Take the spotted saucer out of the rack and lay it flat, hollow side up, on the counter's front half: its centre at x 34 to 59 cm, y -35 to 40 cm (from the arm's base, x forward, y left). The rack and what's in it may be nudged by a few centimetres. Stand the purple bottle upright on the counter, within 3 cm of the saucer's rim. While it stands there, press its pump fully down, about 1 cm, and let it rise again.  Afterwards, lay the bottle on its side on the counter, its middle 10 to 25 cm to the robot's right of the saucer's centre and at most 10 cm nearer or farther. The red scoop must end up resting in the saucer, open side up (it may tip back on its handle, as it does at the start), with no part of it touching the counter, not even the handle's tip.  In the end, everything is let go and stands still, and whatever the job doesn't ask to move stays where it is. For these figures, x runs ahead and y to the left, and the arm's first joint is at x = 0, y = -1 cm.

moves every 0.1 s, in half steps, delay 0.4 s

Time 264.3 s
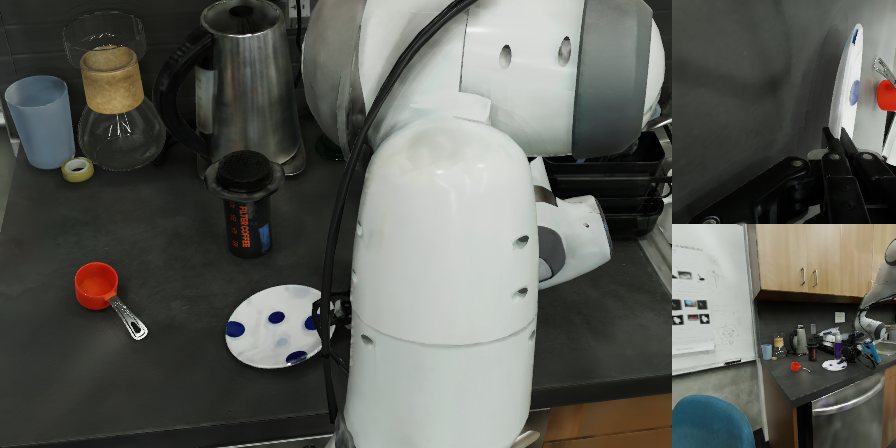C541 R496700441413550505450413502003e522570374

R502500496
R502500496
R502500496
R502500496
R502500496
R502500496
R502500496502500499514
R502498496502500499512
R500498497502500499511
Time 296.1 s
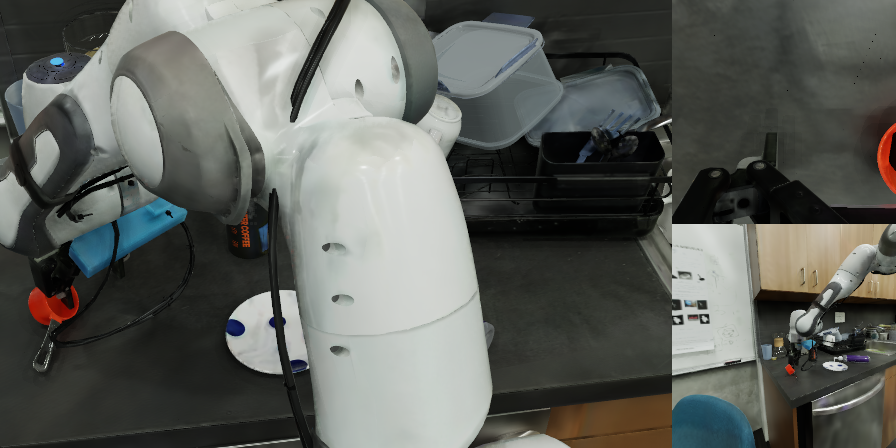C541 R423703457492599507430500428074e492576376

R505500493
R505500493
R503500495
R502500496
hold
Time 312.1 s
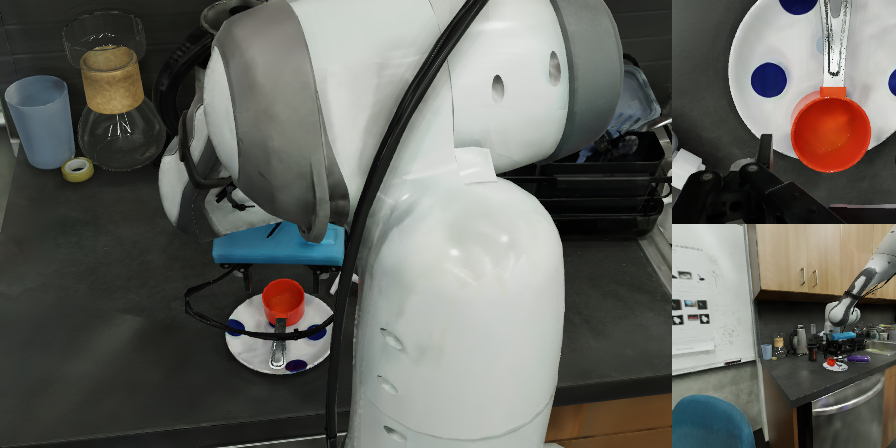C541 R484692449500600505400500504080e512561352

R504468483
R503496492498504494500
R505506496498504494500
R503506500498502494500
R507502505
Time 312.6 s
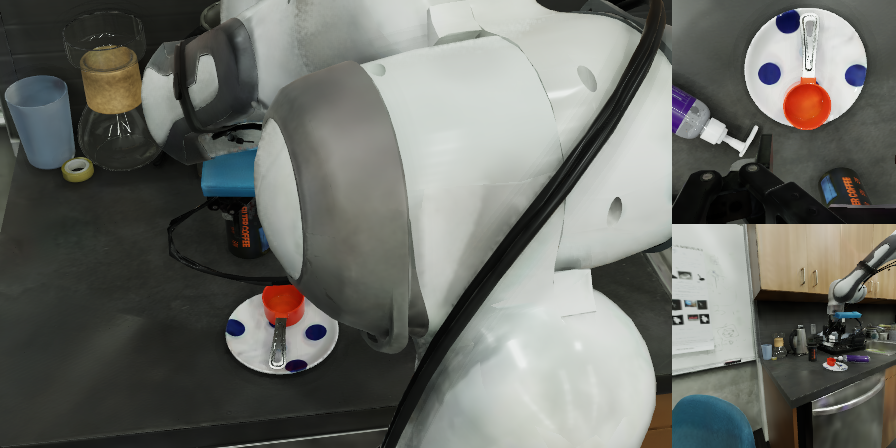C541 R484666442498600506400498503080e519557332

R507500508
R507496508
R504494507
R501494507
R500496506
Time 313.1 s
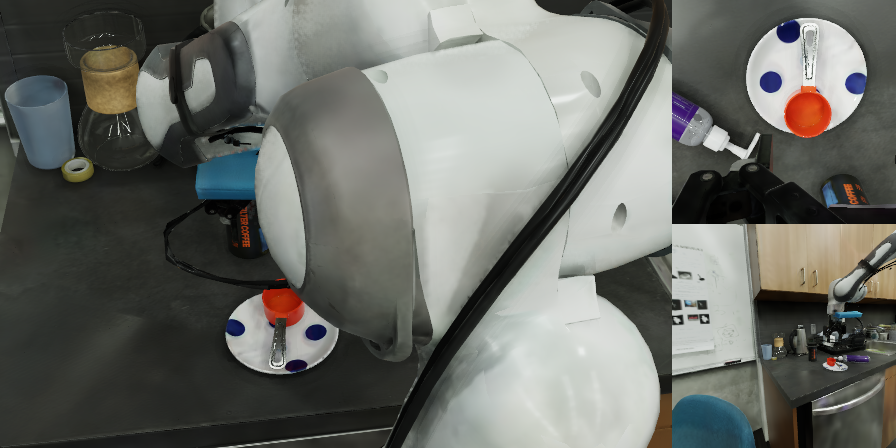C541 R483667440500600505400499504080e519557331

R498498504
hold
hold
hold
hold
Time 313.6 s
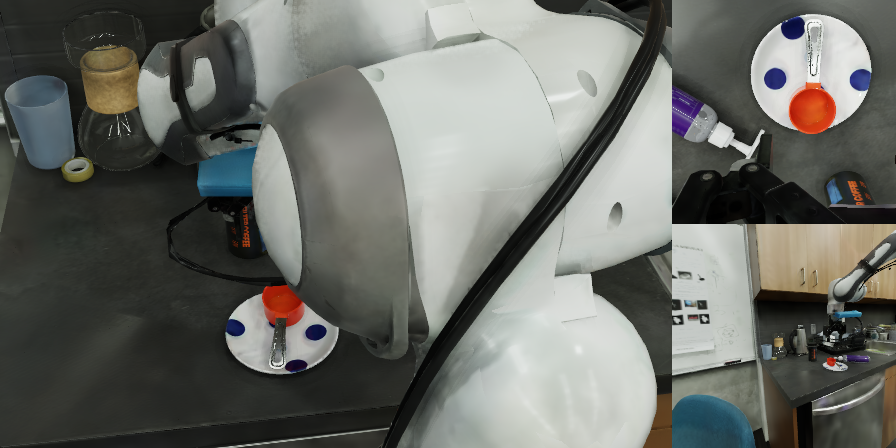C541 R484667441500600505400500504080e519557332

hold
hold
hold
hold
hold
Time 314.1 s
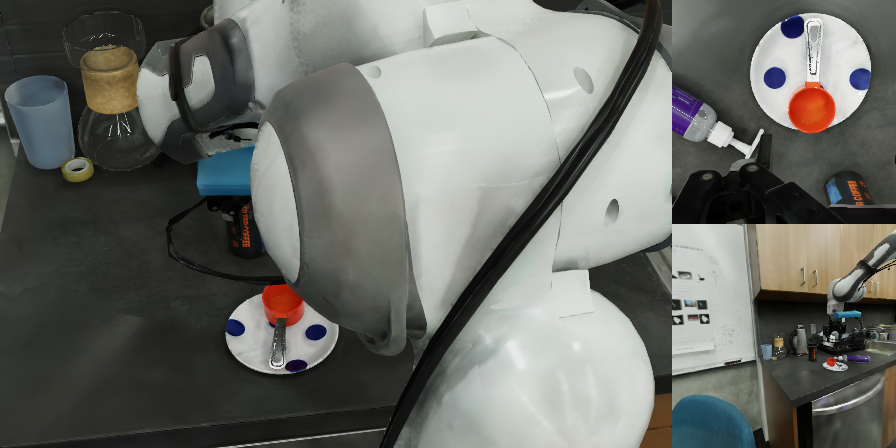C541 R484667442501600505400500504080e519557332

hold
hold
hold
hold
hold
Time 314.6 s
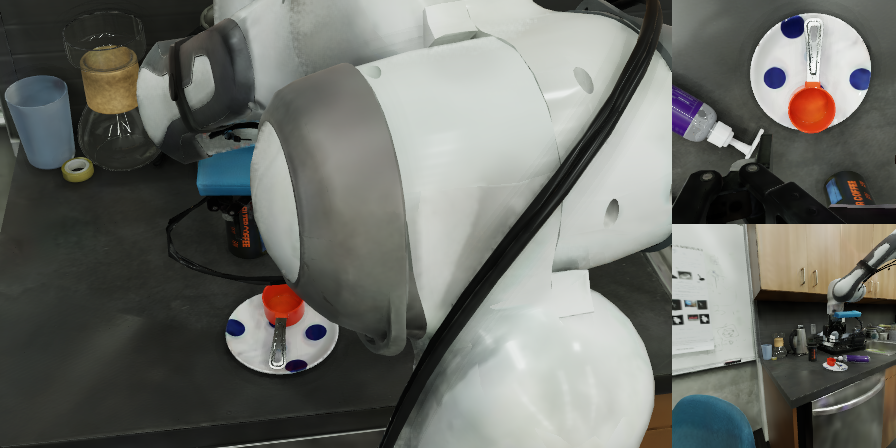C541 R484667442501600505400500504080e519557332

hold
hold
hold
hold
hold
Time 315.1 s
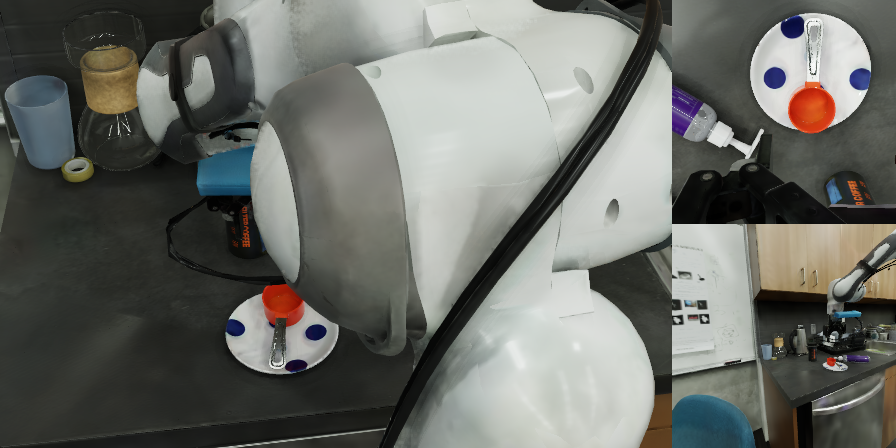C541 R484667442501600505400500504080e519557332

done
